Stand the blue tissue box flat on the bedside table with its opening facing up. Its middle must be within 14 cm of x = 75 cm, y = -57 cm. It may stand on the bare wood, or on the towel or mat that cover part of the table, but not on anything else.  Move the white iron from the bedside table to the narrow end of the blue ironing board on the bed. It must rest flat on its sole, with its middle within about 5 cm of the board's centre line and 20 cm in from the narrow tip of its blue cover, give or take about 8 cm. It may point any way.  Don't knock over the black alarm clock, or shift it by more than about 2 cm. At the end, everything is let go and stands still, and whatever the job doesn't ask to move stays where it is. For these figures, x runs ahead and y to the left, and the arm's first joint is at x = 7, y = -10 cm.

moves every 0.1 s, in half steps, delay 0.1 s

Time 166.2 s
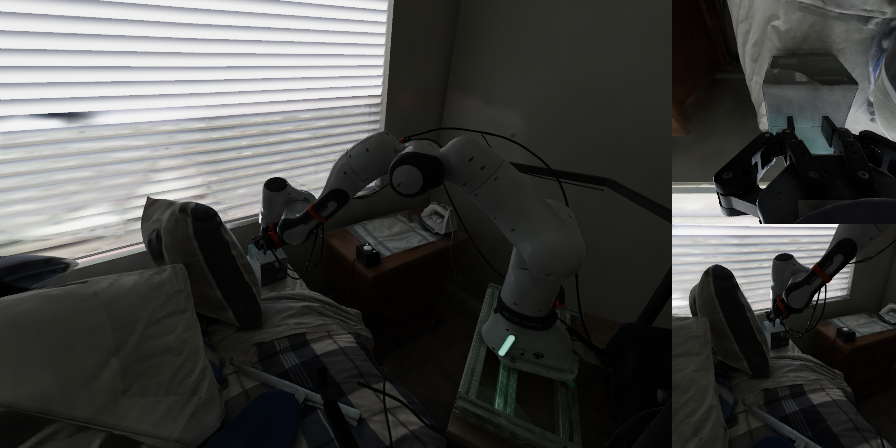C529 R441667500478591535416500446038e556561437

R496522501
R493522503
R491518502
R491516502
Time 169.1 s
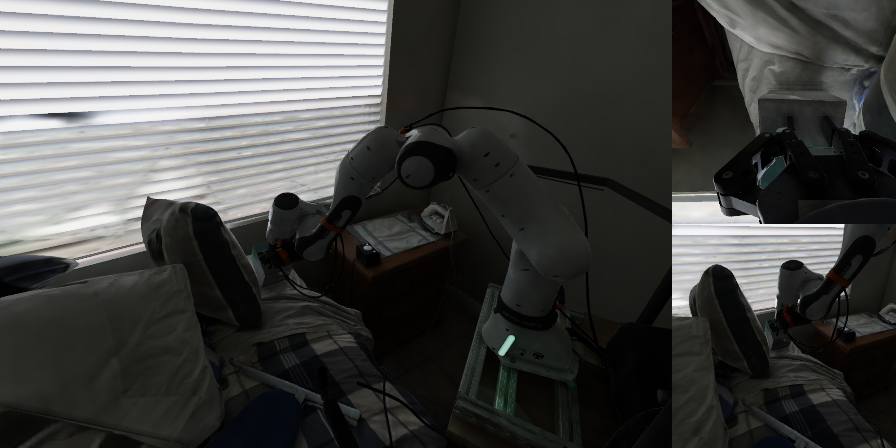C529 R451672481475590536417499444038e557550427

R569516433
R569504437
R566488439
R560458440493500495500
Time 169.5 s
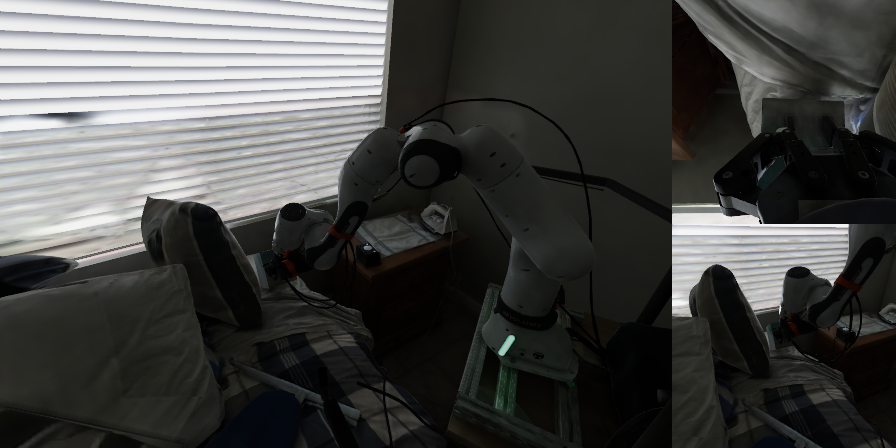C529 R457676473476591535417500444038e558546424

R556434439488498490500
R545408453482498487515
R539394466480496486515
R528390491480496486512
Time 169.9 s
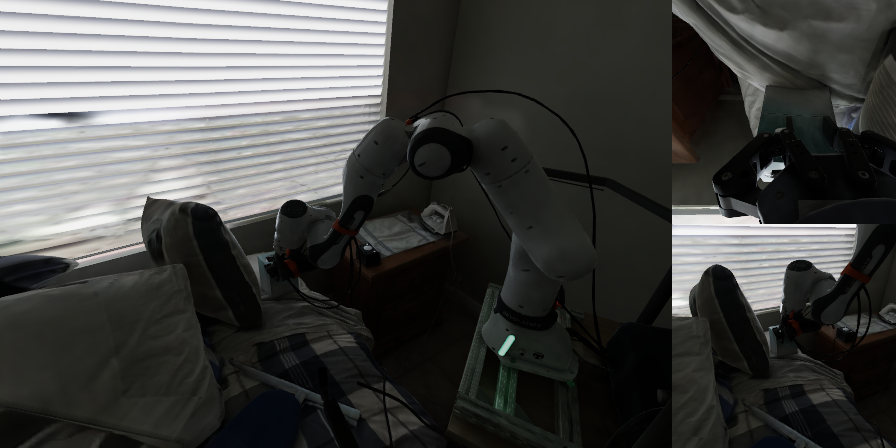C529 R459666468480593530417500445051e563540424

R523394508482494487500
R517414530482494488500
R508430546484494489500
R502452555485494491500
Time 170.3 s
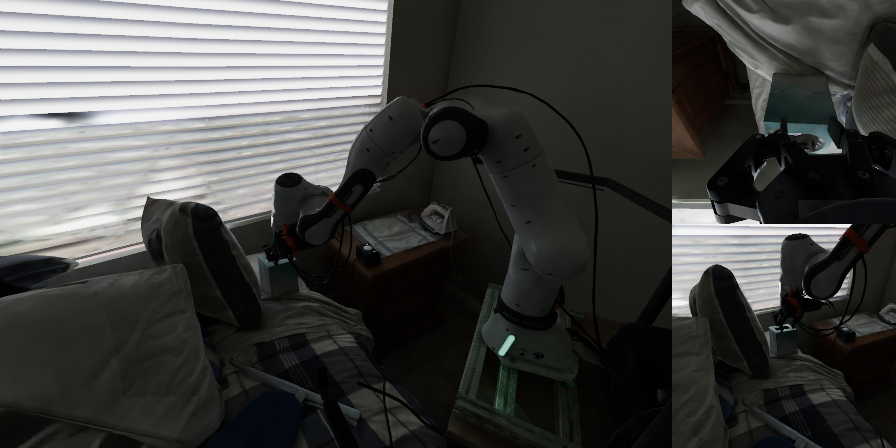C529 R460654475484596525417501445052e568535428

R498468553485494491500
R494482544487494494500
R492494523489494496500
R489498514489494496500
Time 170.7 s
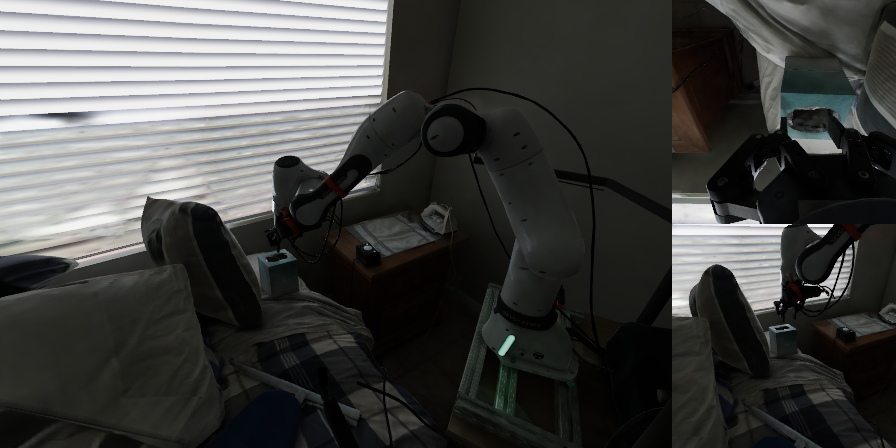C529 R460650483487596523417501445052e569536431

R490500510491496496500
R492496511491496496500
R492494511490494498500
R494494509490494498500
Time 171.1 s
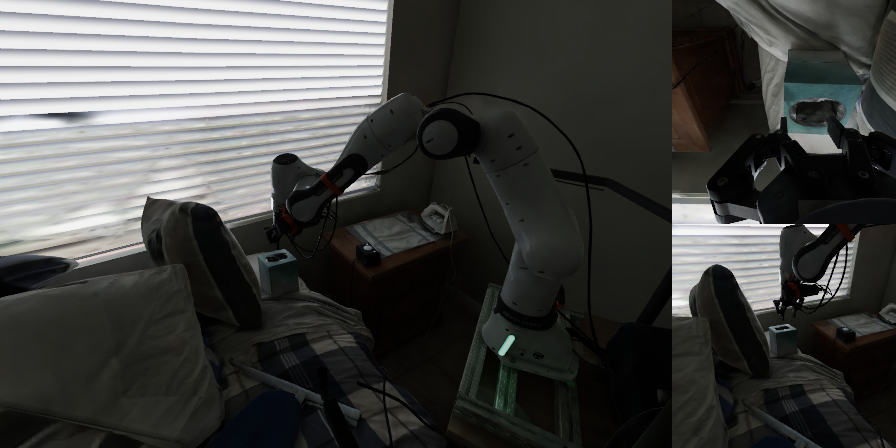C529 R459650486488597522417502445052e568538433

R495494507490494498500
R497494508490494498500
R495494505490494498500
R496494499490496498500
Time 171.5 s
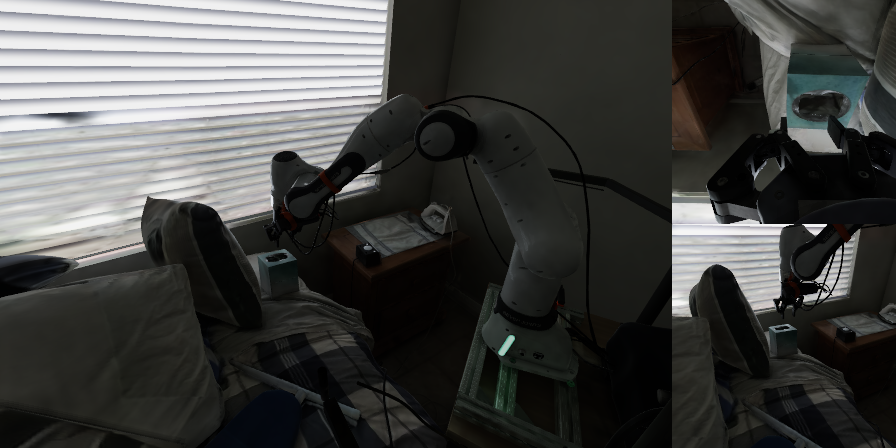C529 R459650489488597521417502445052e567539434

R497496493490496498500
R498496489490494498500
R498498487492494499500
R500496488492494499500
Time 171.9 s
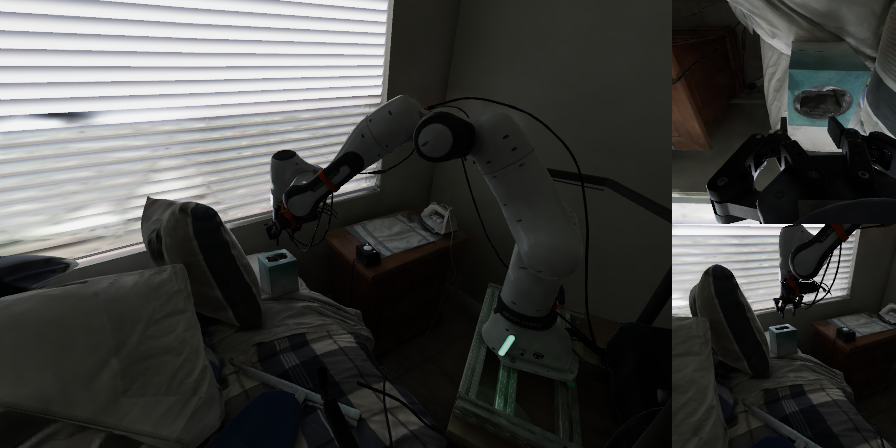C529 R458650490488597521417502445052e567540435

R500496488492494499500
R502496490492496499500
R501496494
hold
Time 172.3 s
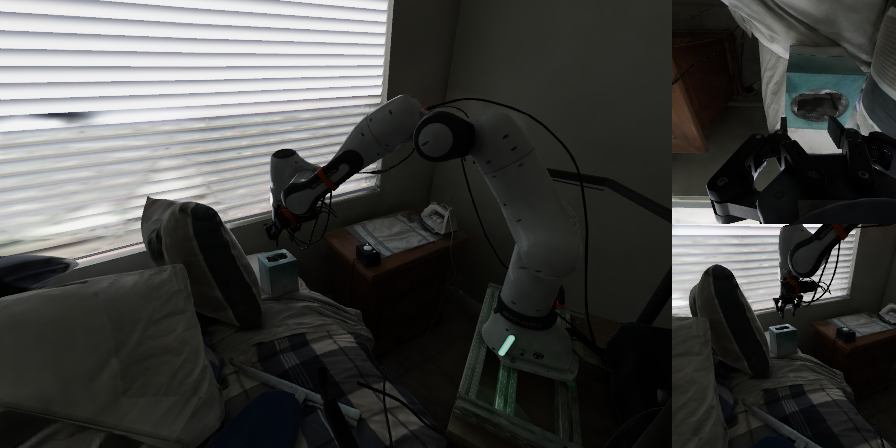C529 R458649488489598517418500443052e567540435

hold
hold
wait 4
R510522510494502501500
R519546520487504502500
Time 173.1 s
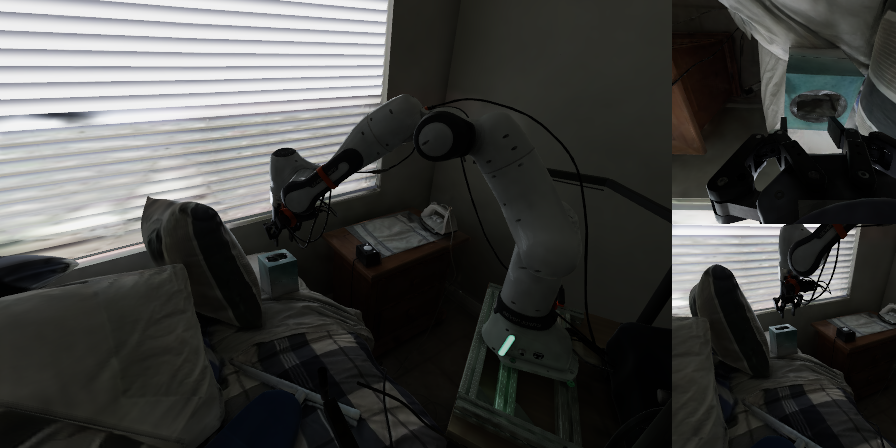C529 R458649488489598516418500443052e567541437

R522566526483504503500
R521576528481504503500
R508560522487504504500
R494552513493502505500
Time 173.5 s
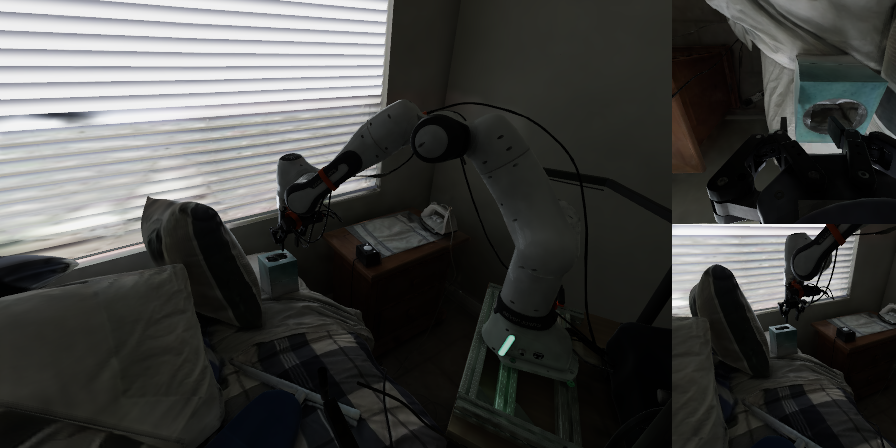C529 R463659492490599507416496446052e567544440

R482544507
R479540502
R481528503
R483526505
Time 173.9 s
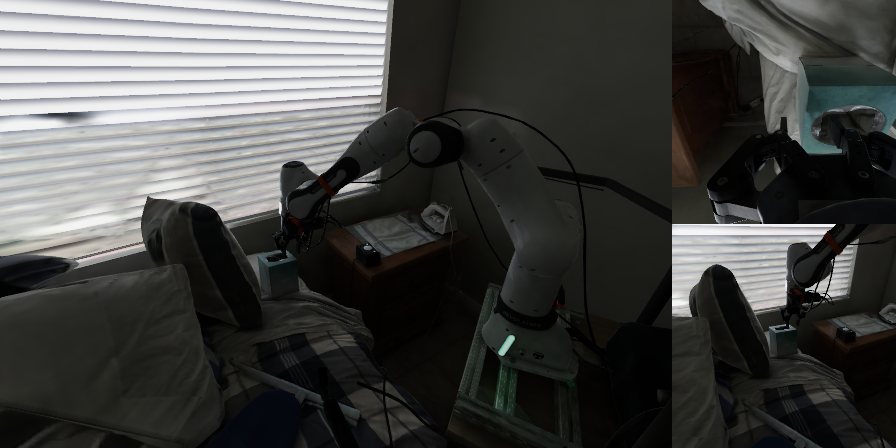C529 R463665492490599505416494446052e566548443

R484522507
R484520507
R484522507
R486522508
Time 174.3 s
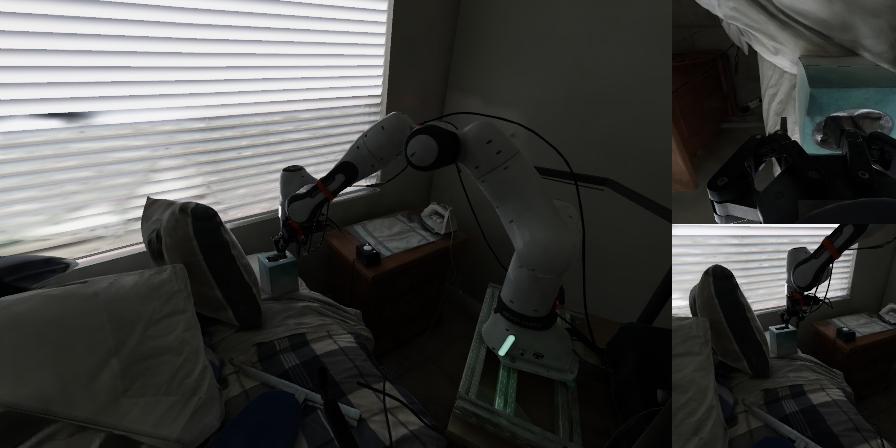C529 R462668492490599505416494446052e565550444

R486522508
R486520508
R486512508
R489508506
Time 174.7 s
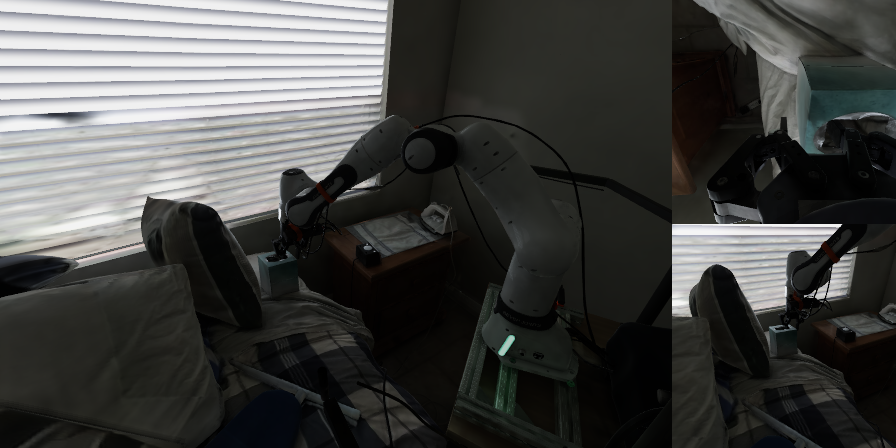C529 R462671492490599505416494446052e564551444

R489504506
R489502506
R491502506
R491502506
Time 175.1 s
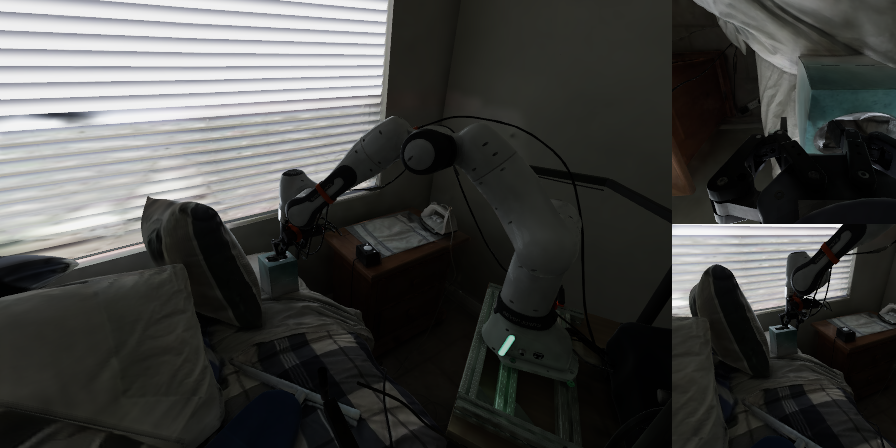C529 R461671492489599505416493446052e564552444

R493502505
R495502503
hold
hold
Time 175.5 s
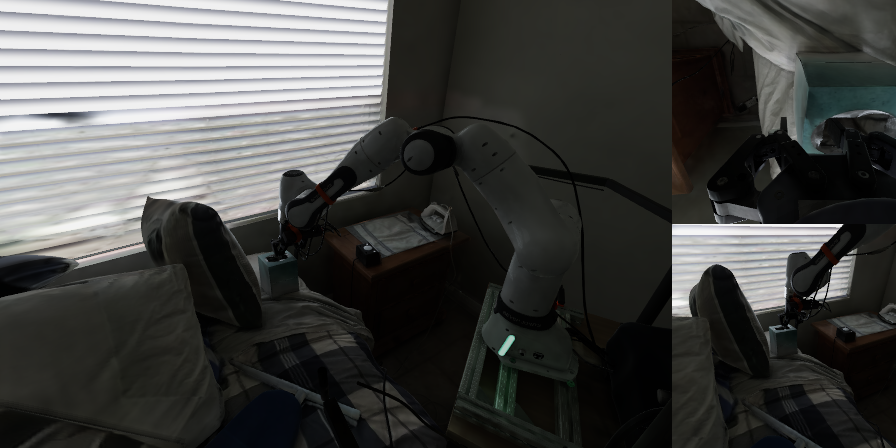C529 R460671493488599505416493446052e564552444

hold
hold
hold
hold
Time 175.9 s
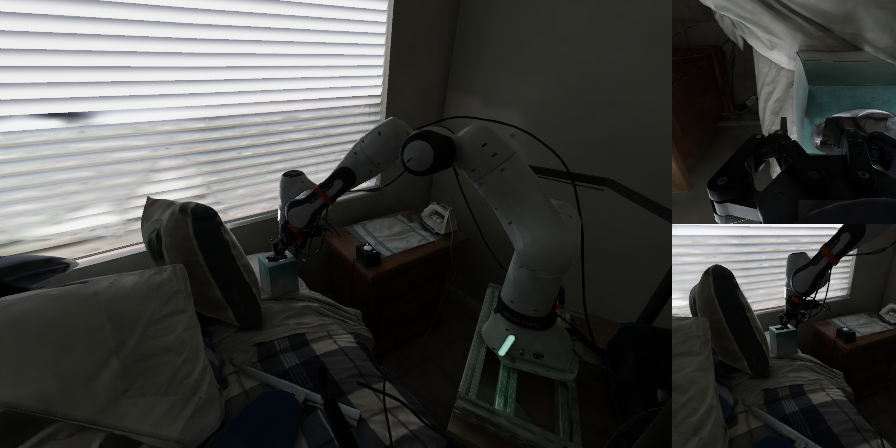C529 R460671493488599506416493446052e563552444

hold
R502500500500500500460
R502500500500500500460
R502500500500500500460
R502500500500500500460
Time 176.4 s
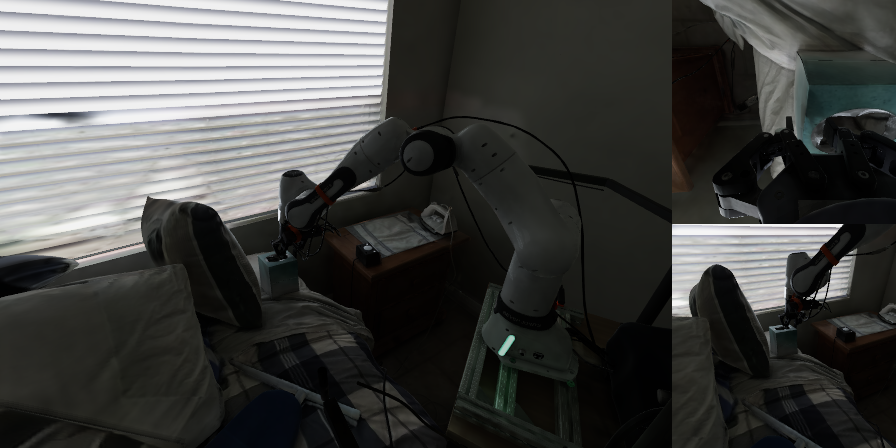C529 R460671493488599506416493446026e563552444

R502500500500500500470
R502500500500500500479
R502500500500500500488
hold
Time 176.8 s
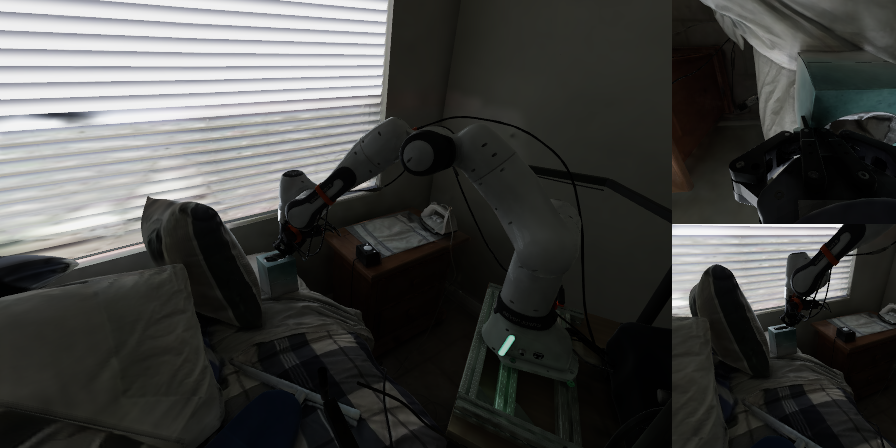C529 R460671493488599506416493446004e563552444

hold
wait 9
R502474502506500501497
R505450505510500500497
R509426508514502501497
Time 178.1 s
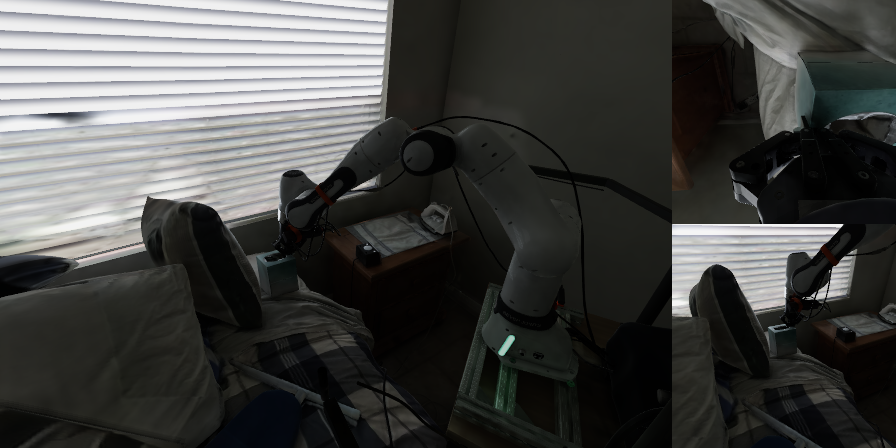C529 R460670494487599508417494445003e564551443

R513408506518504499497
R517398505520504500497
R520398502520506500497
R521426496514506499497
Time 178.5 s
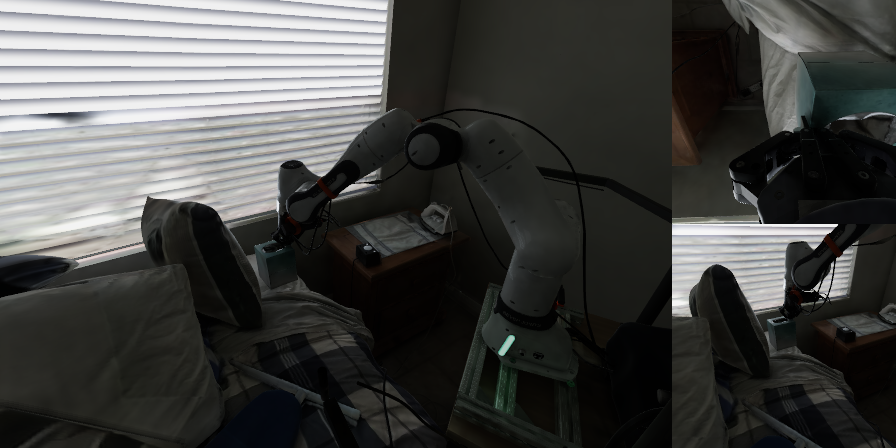C529 R459658497486598516417498444003e566546441

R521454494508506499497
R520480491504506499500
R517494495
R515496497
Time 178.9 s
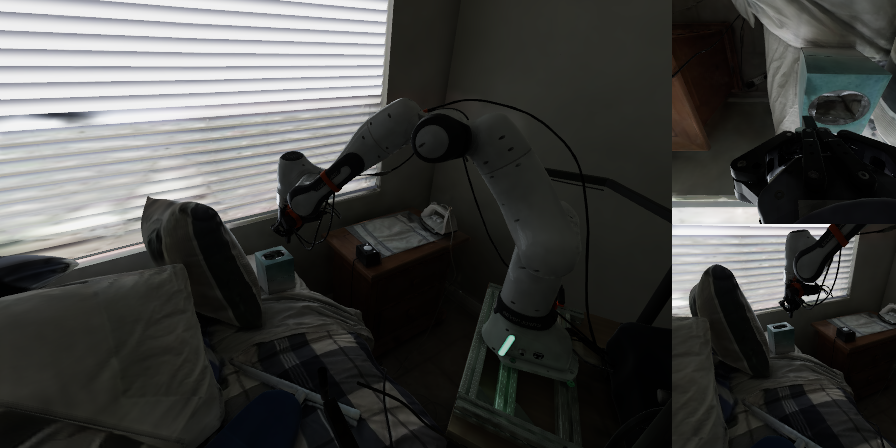C529 R461653497486597519417499444000e567542438

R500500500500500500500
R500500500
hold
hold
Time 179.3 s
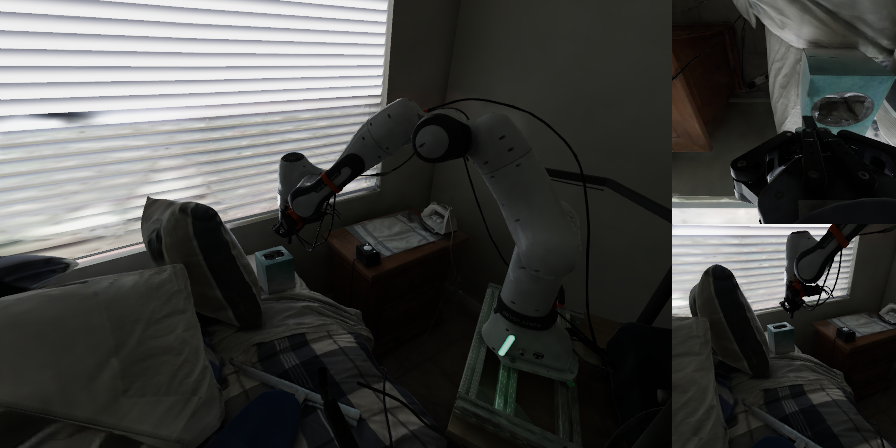C529 R461653497486597520417499445000e567541438

R500498500500500500540
R500498500500500500540
R500498500500500500540
R498498500500500500540
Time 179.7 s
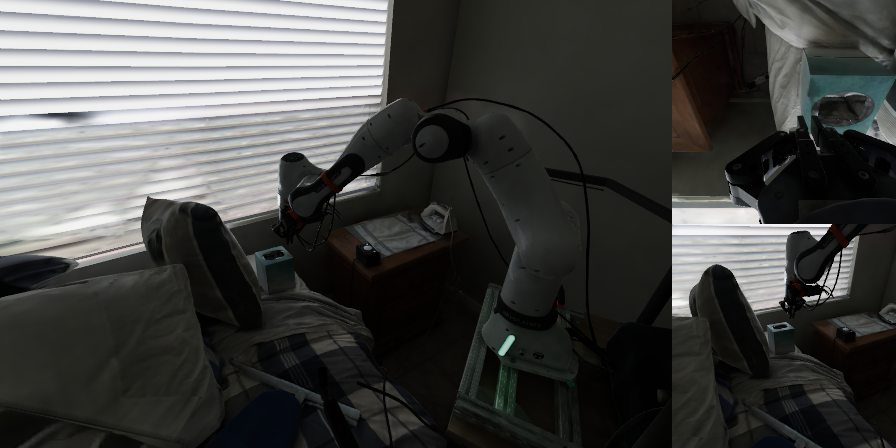C529 R461653497486597520417500445021e567541438

R498500500500500500532
R498500500500500500523
R498500500500500500515
R498500500500500500506
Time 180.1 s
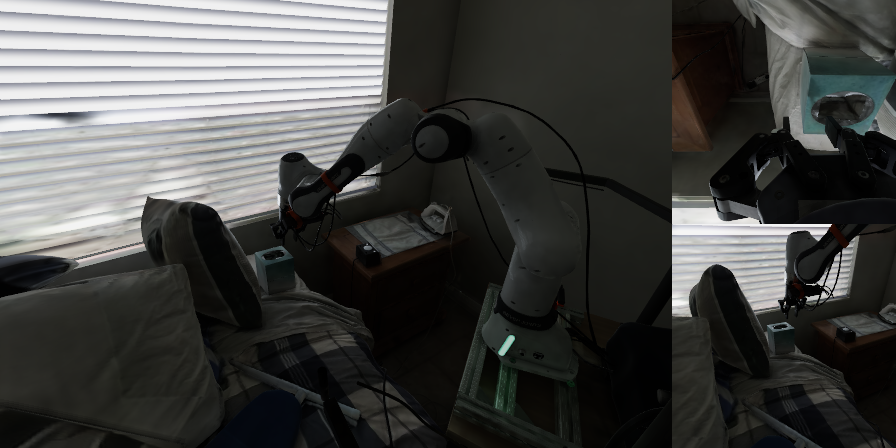C529 R461653497486597520417500445053e567541438

hold
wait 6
R488526498489500502500
R481548494481500505500
R478550496481500505500
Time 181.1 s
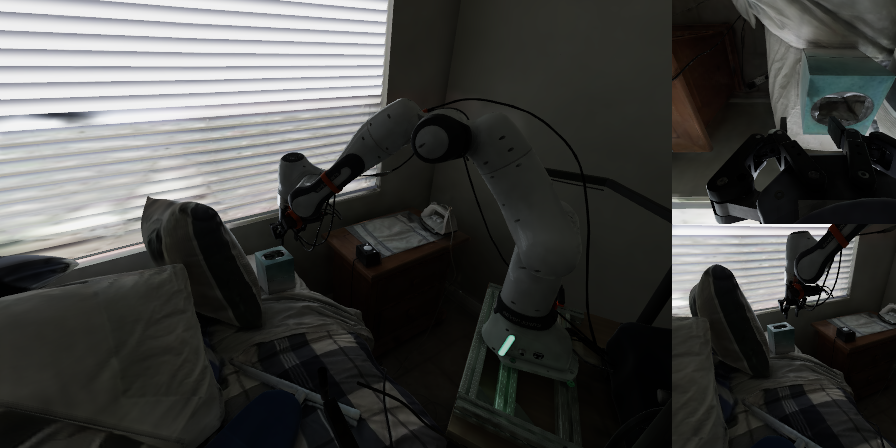C529 R461654496486597518416498445053e567542438

R477560504485498503500
R476560510489498502500
R474558507491498502500
R475546505493498503500
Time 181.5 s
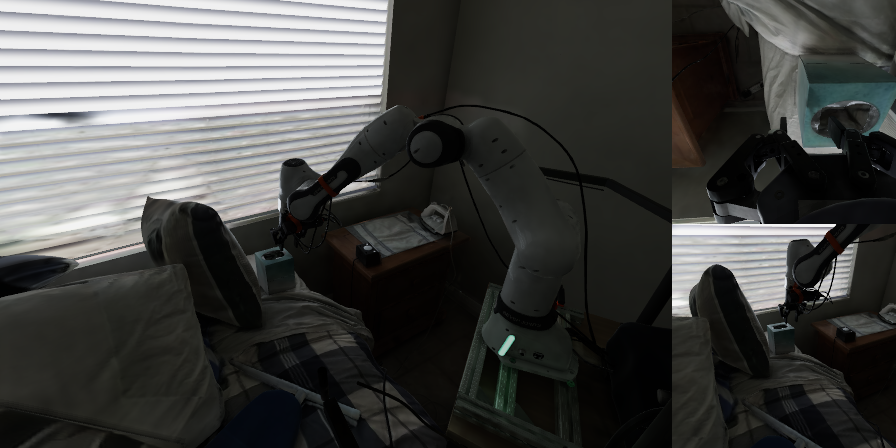C529 R460663496486598513416495446053e565547441

R477540506495498503500
R479534506
R480530507
R480530507
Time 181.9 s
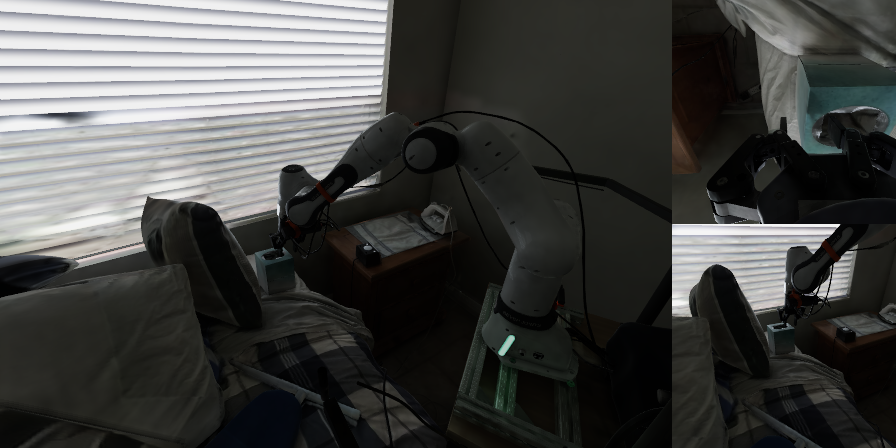C529 R459666496486598513416495446053e563550442

R482530507
R482532507
R482530507
R485524505
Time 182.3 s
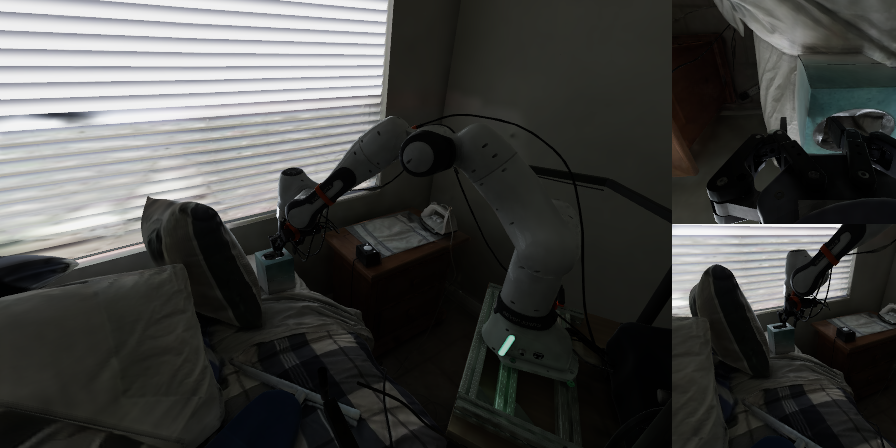C529 R458669497486598512416495446053e563552442

R485518505
R487514506
R487512504
R489512504
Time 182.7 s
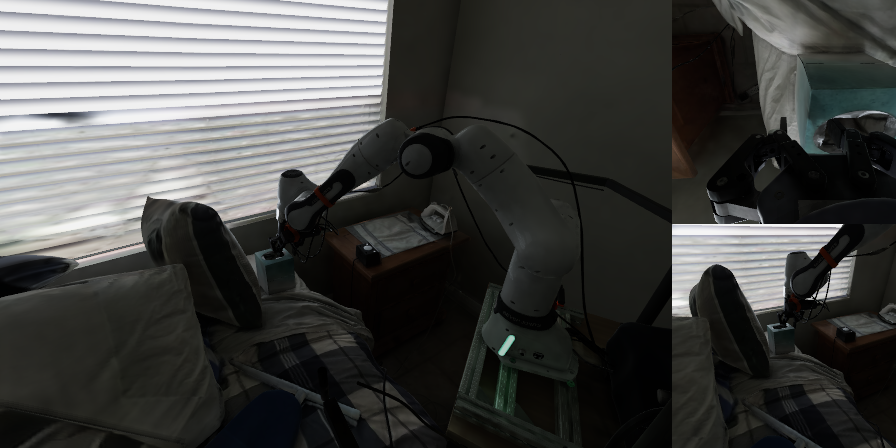C529 R458670497486598512416494446053e562553443

R489512504
R489512502
R491508502
R496504501
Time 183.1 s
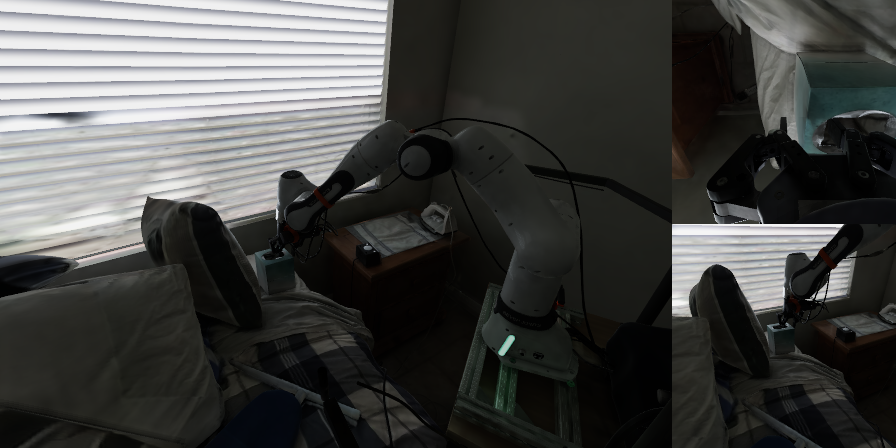C529 R457671497485598512416493446053e562555444

hold
hold
hold
hold
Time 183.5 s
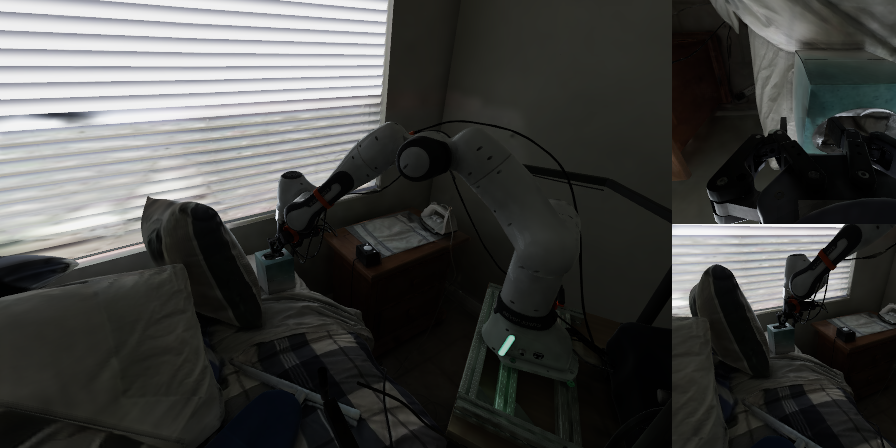C529 R456671497484598511417493445053e562555444

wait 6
R504498499500500500460
R504498499500500500460
R504498499500500500460
R504498499500500500460
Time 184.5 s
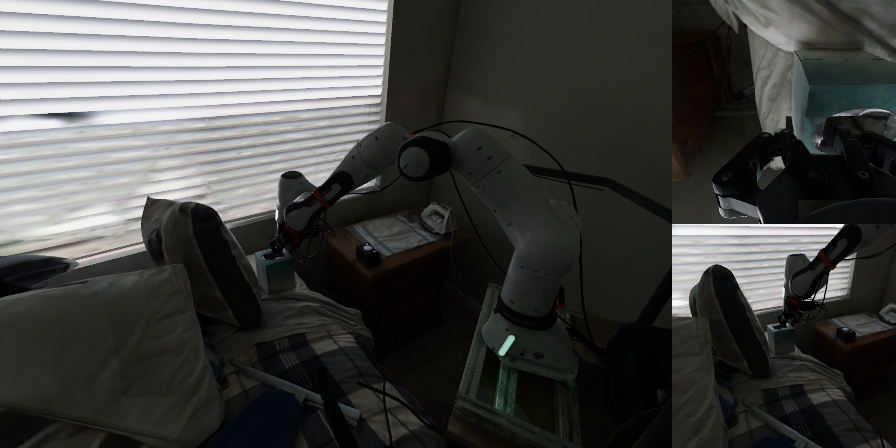C529 R456671497484598511417493445031e562555444

R504498499500500500469
R504498499500500500478
R504498499500500500488
hold
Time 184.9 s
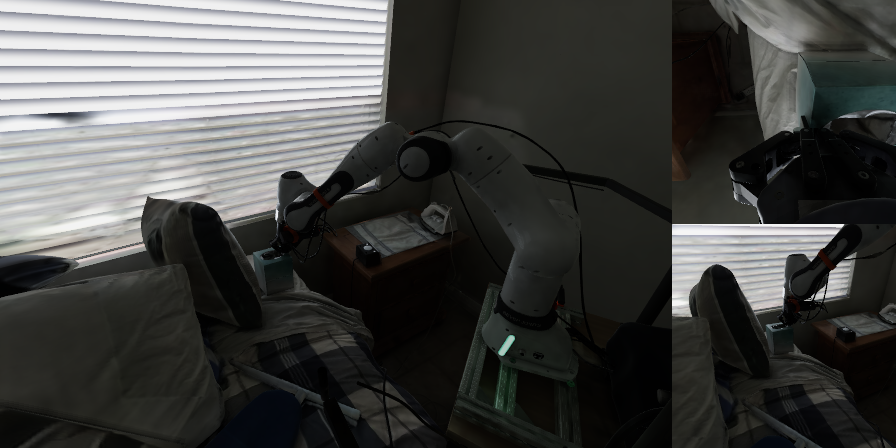C529 R456671497484598511416493445003e562555444

hold
hold
hold
hold
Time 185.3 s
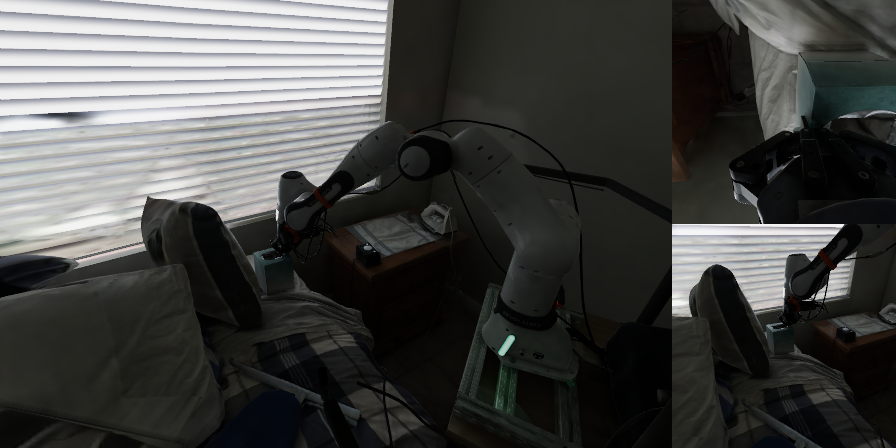C529 R457671497484598511416493445003e562555444

hold
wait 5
R501476504504500499497
R502452509507500497497
R506428513511500496497
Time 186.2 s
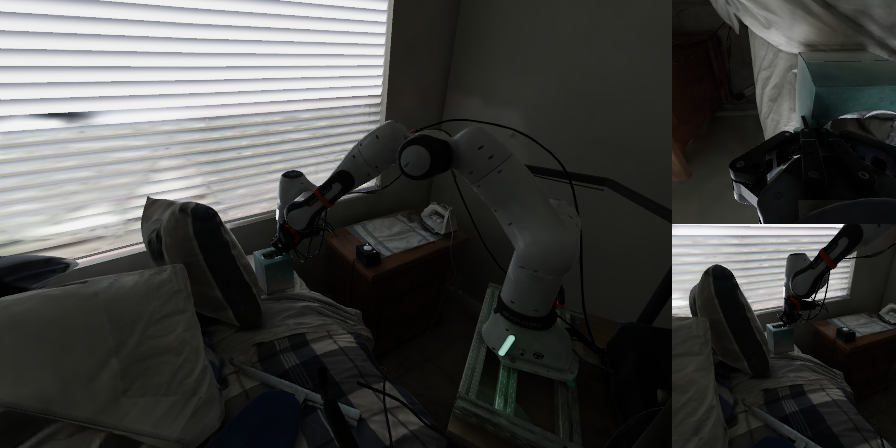C529 R456669498483598511417492446003e563553443

R510414512513500494497
R517410509514500490497
R519412508514500488497
R520438504512502490497
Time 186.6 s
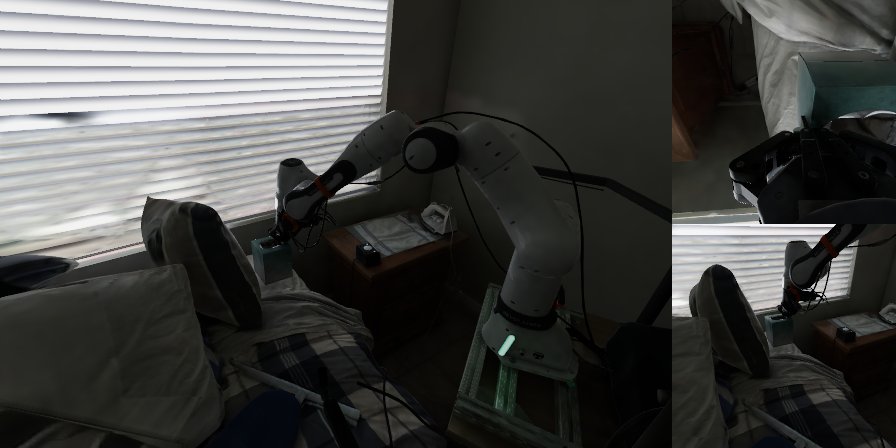C529 R456655500483597517417495444003e565548441

R518466503510502492497
R516490501507504493497
R514504501505504493497
R510506502505504493497
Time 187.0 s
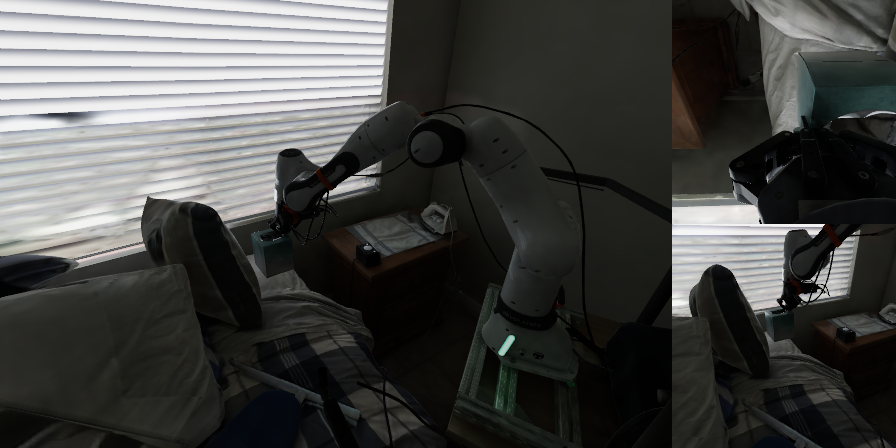C529 R457652500484597518417497444003e566545439

R508502501505504495497
R504500501505504497497
hold
hold
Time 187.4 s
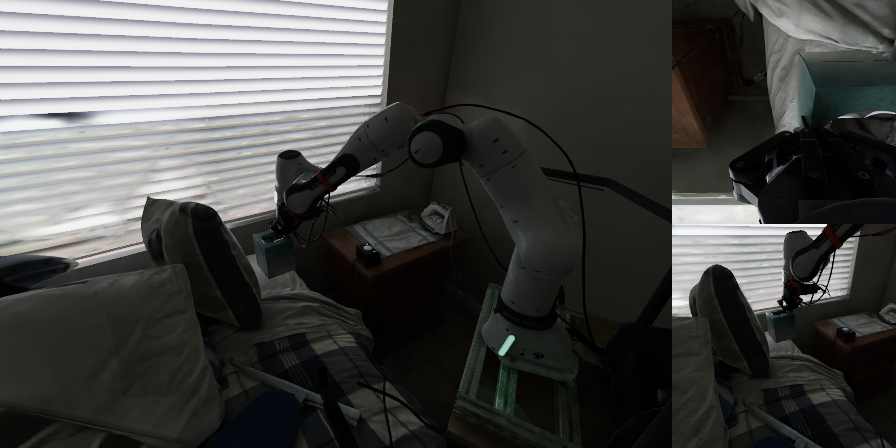C529 R458653500486597520417500445003e565545439

hold
hold
hold
hold
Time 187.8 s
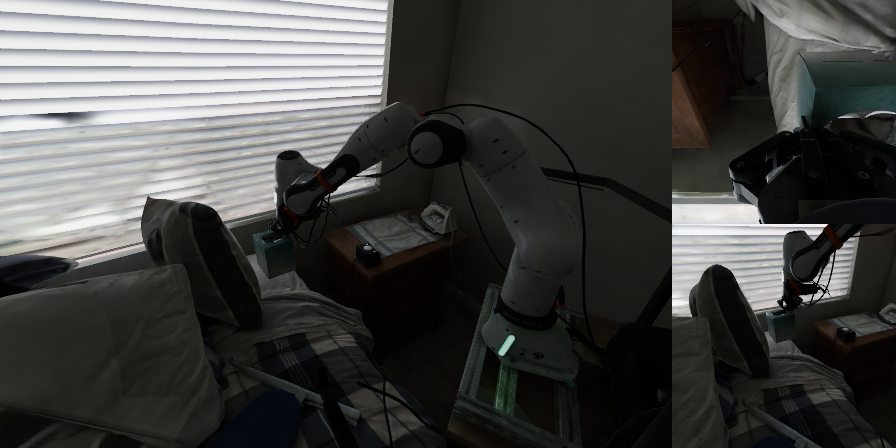C529 R458652500487597521416500445003e566544439

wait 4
R518500522
R539502544498502500497
R557502564
R567502576498502500497
R569502576
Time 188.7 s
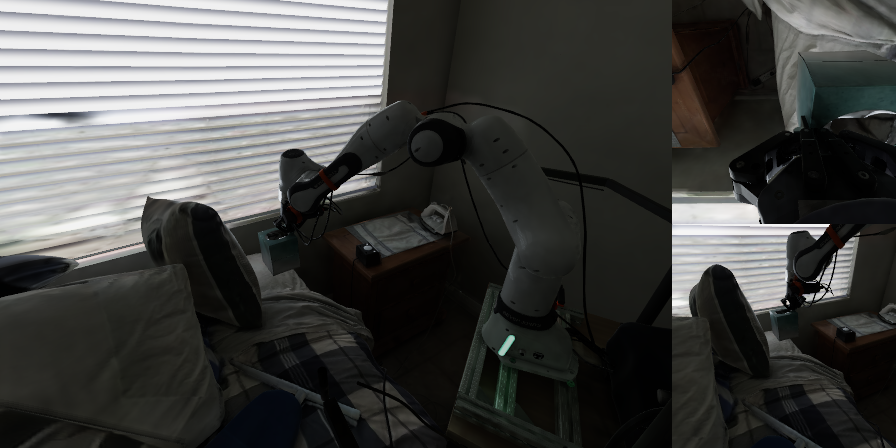C529 R465653508489597521414501448003e568544441

R566502571
R561502566499498504497
R559502564499498506497
R557502564499498506497
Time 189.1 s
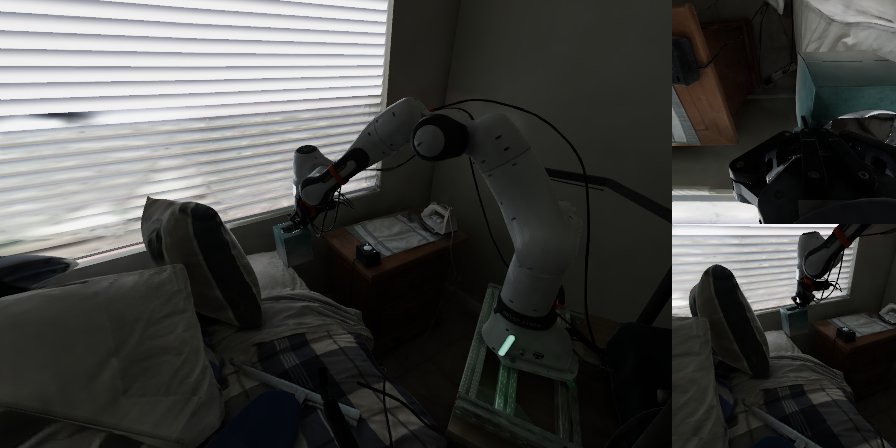C529 R477653521491597522413503450003e572542446

R557502565499498506497
R557502565497498506497
R557502567497498508497
R557502567497498508497
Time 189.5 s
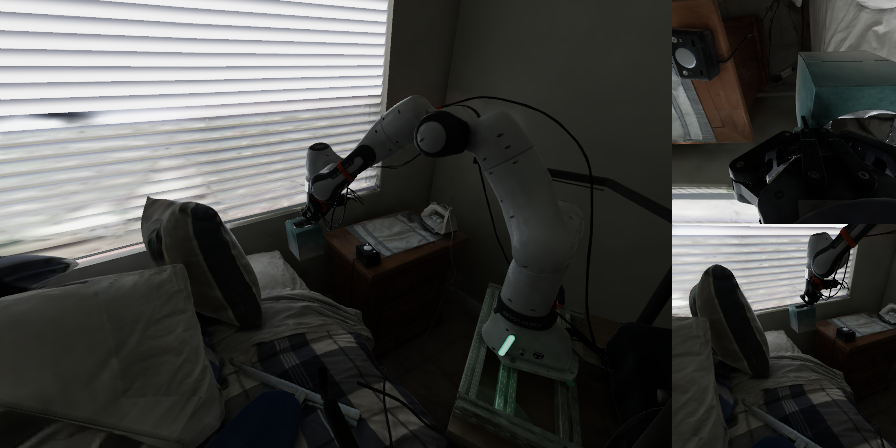C529 R486653531491597522412503452003e575541449

R557502567499498508497
R555502567499498508497
R553502567499496508497
R552502569499496508497
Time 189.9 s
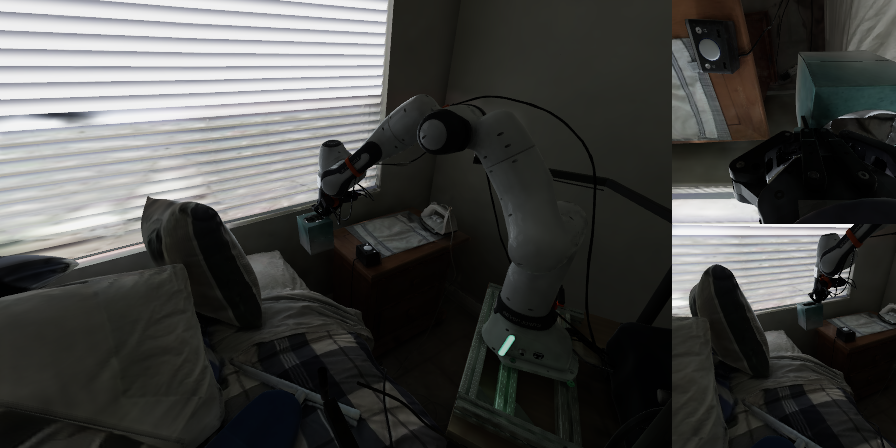C529 R497653543491597522412503453003e580541453

R552502569499498508497
R552504571499498508497
R549506574499498508497
R547506576499498508497
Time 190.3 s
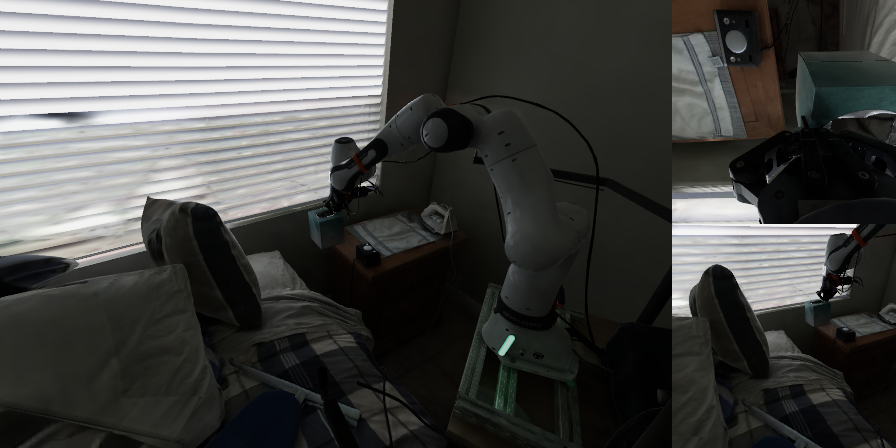C529 R507653551492597522411503455003e583541456

R544506579501498508497
R542508583501498508497
R539512587501498508497
R539516588501498508497
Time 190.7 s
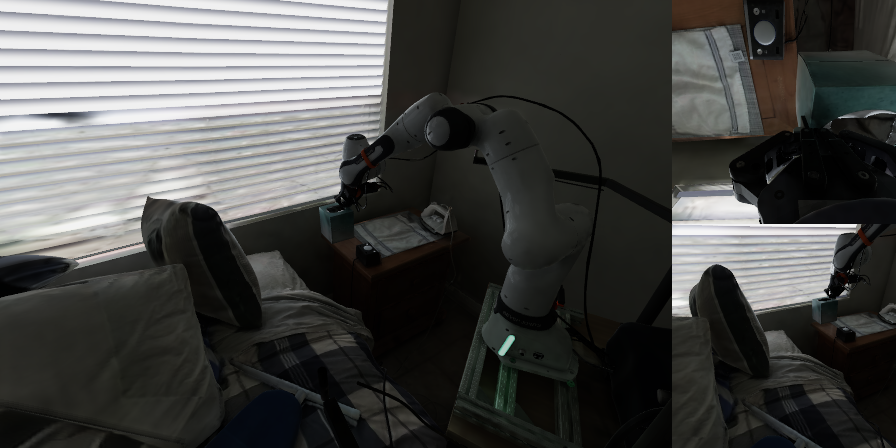C529 R517652561492597523410503456003e587542460

R538518590499498508497
R540522591499498506497
R541524589499498506497
R541530589499498506497
